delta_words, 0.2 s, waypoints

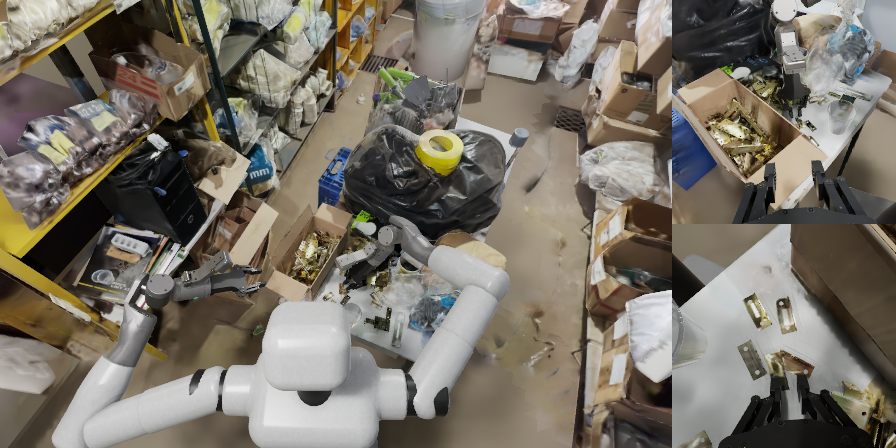R 60 1170 522, -51 82 -27, -47 0 88, 16. L -197 954 446, 85 40 34, 37 0 -93, 35. Camera 1199, 1 84 55, 100 -2 0

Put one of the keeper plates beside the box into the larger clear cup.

R left 2 down 5 near 2 cw 1 tipright 1 close 1 L right 1 tipaway 0 open 1
